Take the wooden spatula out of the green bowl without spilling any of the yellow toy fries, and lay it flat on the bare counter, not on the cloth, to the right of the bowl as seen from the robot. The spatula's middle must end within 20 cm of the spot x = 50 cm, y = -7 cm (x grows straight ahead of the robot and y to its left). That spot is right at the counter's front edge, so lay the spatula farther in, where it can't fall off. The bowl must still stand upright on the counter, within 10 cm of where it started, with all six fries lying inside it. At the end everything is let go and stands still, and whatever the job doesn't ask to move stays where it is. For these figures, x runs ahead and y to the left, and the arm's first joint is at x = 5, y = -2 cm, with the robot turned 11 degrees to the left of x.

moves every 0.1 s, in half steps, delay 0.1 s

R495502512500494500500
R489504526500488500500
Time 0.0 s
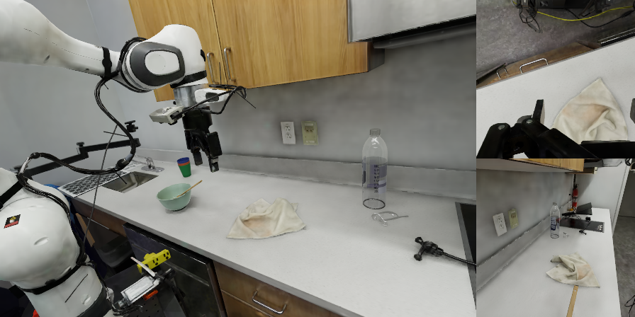C518 R467553402496600497442500581088e373466335

R474512562500470500500
R461518595502452499500
R453524624504436499500
R451526639504426501500
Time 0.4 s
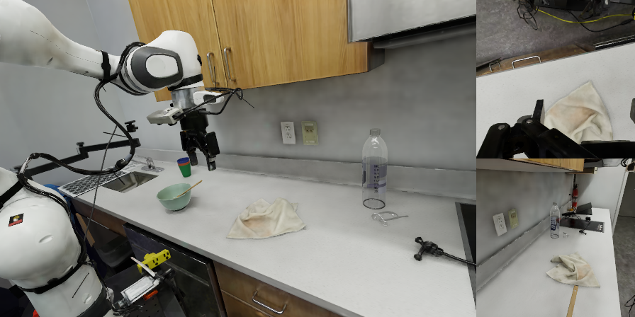C518 R464554407497600496434501575088e374466335

R454526641505422503500
R457526640505420503500
R461526638505418503500
R461526638505418503500
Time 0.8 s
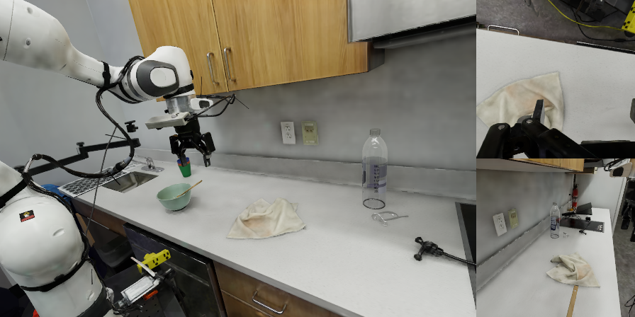C518 R454559428499600496409501540088e381464340

R461528637505418503500
R461528637505418503500
R461530637505416503500
R461532637505416503500
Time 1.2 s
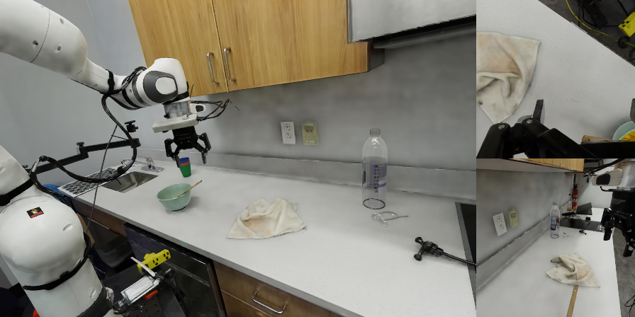C518 R447564445500600496400500500088e389463348

R461536638505416503500
R462540640505416503500
R460548643504416501500
R462556647504416501500
